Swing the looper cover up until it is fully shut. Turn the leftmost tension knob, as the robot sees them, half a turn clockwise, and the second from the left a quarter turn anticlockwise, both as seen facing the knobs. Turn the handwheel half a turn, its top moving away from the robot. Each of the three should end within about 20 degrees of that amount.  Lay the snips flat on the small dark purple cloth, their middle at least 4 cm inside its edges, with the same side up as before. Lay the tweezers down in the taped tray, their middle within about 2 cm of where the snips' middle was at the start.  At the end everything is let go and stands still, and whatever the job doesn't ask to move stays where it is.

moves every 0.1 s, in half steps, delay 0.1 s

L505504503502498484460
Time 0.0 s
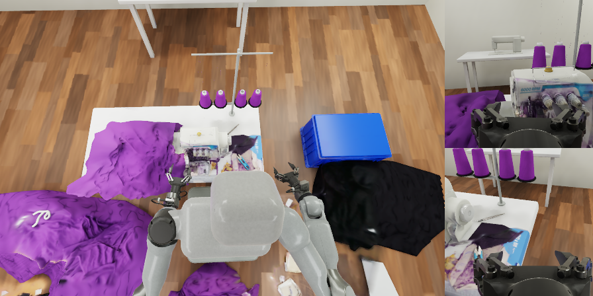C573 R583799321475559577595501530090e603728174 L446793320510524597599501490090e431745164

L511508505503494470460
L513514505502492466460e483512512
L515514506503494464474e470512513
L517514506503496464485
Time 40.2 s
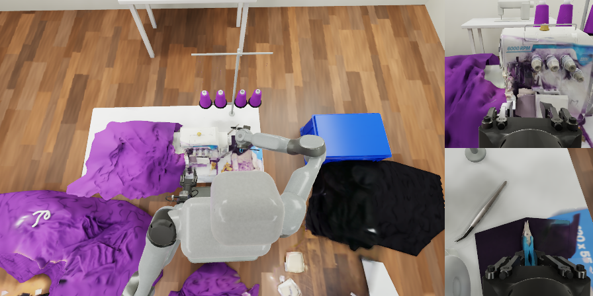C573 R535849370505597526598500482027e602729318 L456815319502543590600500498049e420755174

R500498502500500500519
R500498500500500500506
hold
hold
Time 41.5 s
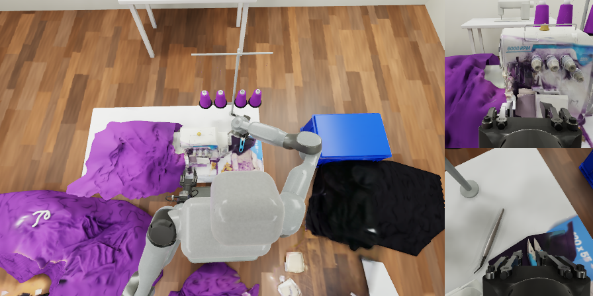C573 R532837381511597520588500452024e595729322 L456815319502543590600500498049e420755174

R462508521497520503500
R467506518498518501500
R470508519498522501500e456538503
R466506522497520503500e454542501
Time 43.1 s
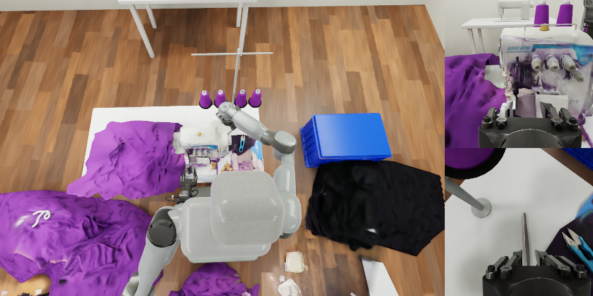C573 R518839392513598512566500425024e573742325 L456815319502543590600500498049e420755174

R499502498
R497502497
R497502497
R499502498
hold
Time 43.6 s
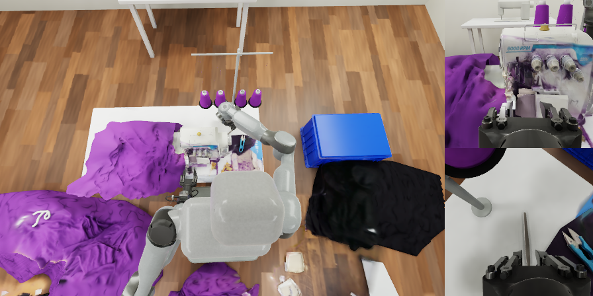C573 R518839391513598512566500425024e572742325 L456815319502543590600500498049e420755174

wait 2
R502518500500496500500
R503532503500494500500
R507538504500494498500
R505528503500494498500
R502522500
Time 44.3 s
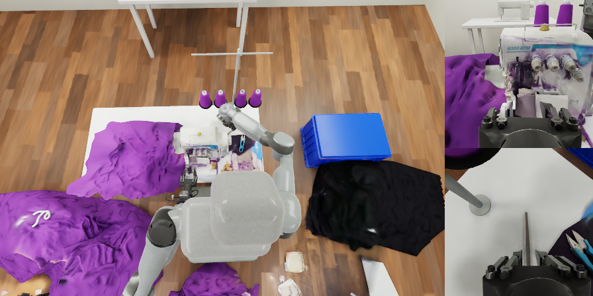C573 R518845392513598512570500428024e571744324 L456815319502543590600500498049e420755174

R501518502e496520491
R503516503e496520491
R499516498
R500512500
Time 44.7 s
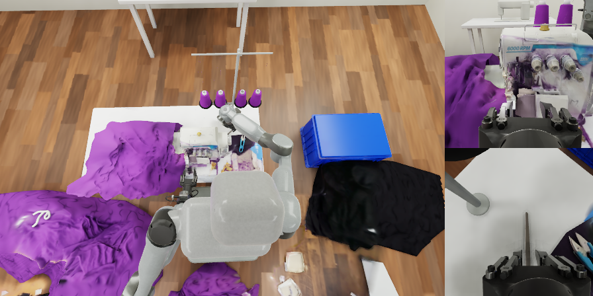C573 R519848392513598512570499428024e570747324 L456815319502543590600500498049e420755174

R500510502
R501510504
R501510502
R501506502
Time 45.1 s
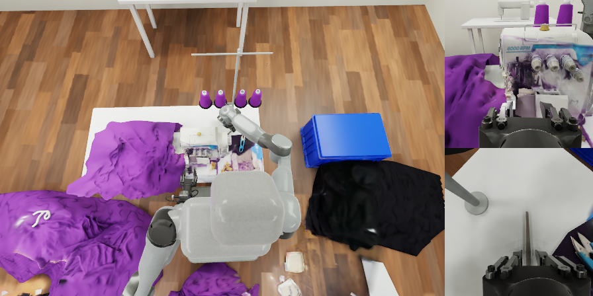C573 R519850392513598512570500428024e570748323 L456815319502543590600500498049e420755174

hold
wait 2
R500502502
R500504500
hold
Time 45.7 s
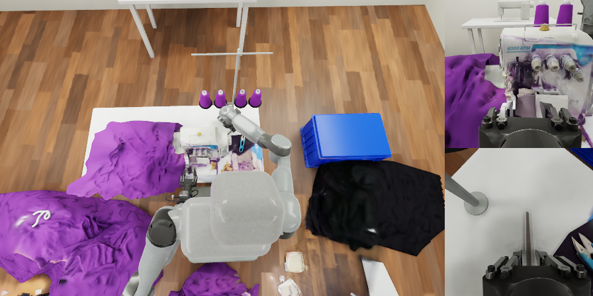C573 R519851393513598512570500429024e569748323 L456815319502543590600500498049e420755174

hold
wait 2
R500502500500500500475
R500502500500500500475
R500500500500500500485
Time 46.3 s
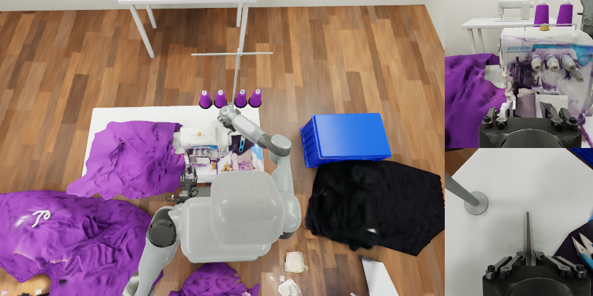C573 R519851393513598512570500429009e569748323 L456815319502543590600500498049e420755174

R500498500500500500492
R500498500500500500492
R500500500500500500492
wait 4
R508480502
R516462504
R542446498502494500492
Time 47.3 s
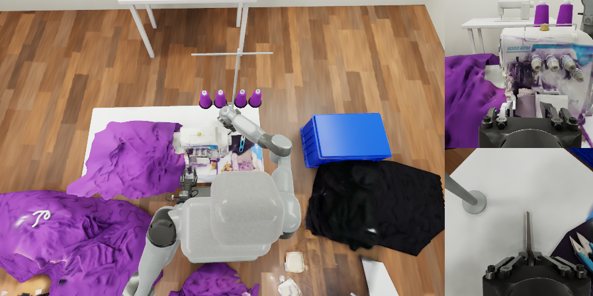C573 R520849392513598512570499429009e573747323 L456815319502543590600500498049e420755174

R565440487502490500492
R574460467502488500492
R566480459502488500492
R558494449500488500492
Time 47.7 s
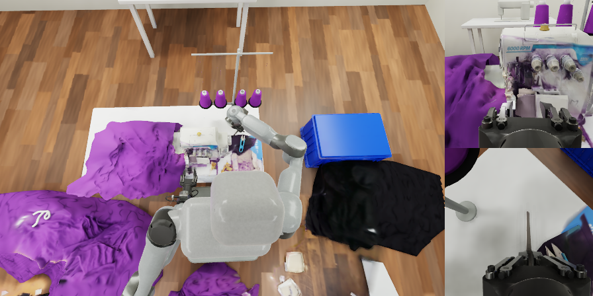C573 R531840386512598514576500435009e588744320 L456815319502543590600500498049e420755174

R544500439500488500492
R530498431500486500492
R520500427500486500492
R517500426500488500492
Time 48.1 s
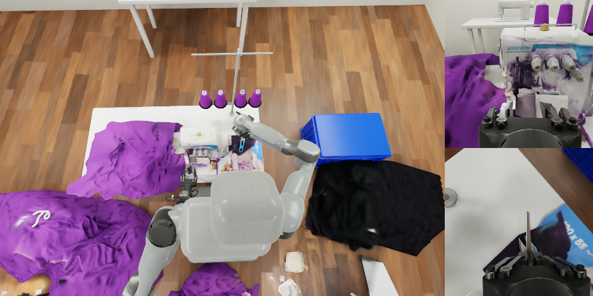C573 R537840373510598515582500443009e601742314 L456815319502543590600500498049e420755174

R513502423500488500492
R509502424500486500492e540478479
R505504423498486500492e535476484
R501500428500486500492
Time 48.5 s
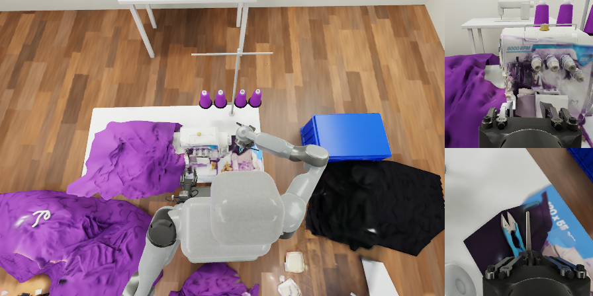C573 R538841356509598515588500452009e609741308 L456815319502543590600500498049e420755174

R497498431502486500492
R495508431500488500492
R493516436498488500492e509488496
R493516447498490500492e505486503
